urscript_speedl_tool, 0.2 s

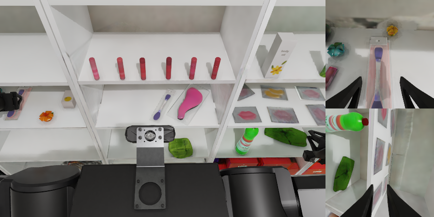R 533 655 436, -20 38 90, -8 -92 37, 21. L -594 663 605, -6 61 79, 100 0 7, 60. Camera 715, 1 76 65, 100 -1 0

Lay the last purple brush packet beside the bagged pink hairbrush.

speedl(in_tool([0.000, 0.000, 0.000, 0.00, 0.00, 0.00]), a=5) # right
rq_move(200) # right
speedl(in_tool([0.000, 0.000, 0.000, 0.00, 0.00, 0.00]), a=5) # left
rq_move(101) # left
